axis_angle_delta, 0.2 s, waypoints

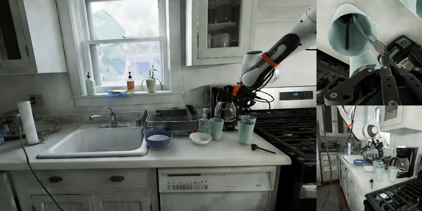R 609 -214 192, 29 -25 -93, 94 24 23, 4. Camera 45 663 452, 85 -47 -22, -49 -87 -4

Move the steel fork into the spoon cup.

position: 0.0 0.0 0.0; gripper: 3.2
